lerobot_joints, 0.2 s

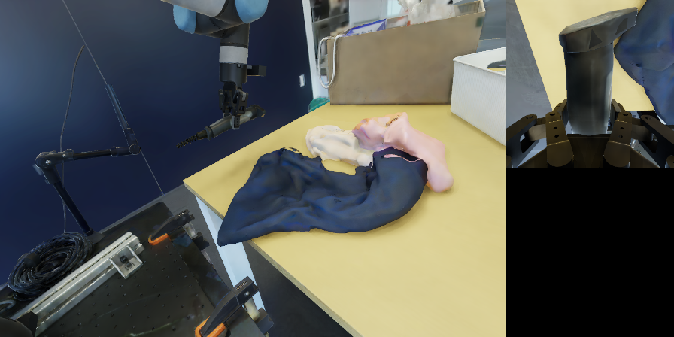R joints -169 -53 75 -92 -86 11, 588 270 141, -35 0 -94, -2 -100 0, 46. Camera 303 -361 362, 39 78 -49, 81 -54 -23
{"j1.pos": -168.9, "j2.pos": -52.8, "j3.pos": 75.0, "j4.pos": -92.2, "j5.pos": -85.8, "j6.pos": 11.3, "grip.pos": 54}

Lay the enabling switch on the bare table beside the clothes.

{"j1.pos": -165.0, "j2.pos": -40.3, "j3.pos": 58.2, "j4.pos": -87.9, "j5.pos": -85.6, "j6.pos": 12.1, "grip.pos": 7}
